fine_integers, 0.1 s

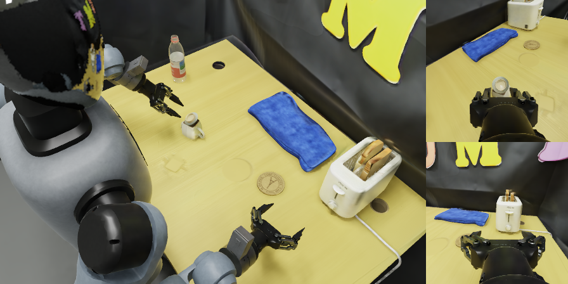R 415 -218 137, 95 14 -29, 15 -99 3, 103. L 394 314 123, 57 -39 -72, -67 -73 -14, 49. Camera -30 -500 1026, 37 53 -76, 82 -57 -1
41534,-21787,13742,-24632,-2120,-18233,10320,39354,31378,12330,25626,-10865,10972,4913

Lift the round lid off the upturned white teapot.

41534,-21787,13742,-24632,-2120,-18233,10320,39353,31316,12164,25639,-10847,10927,4779
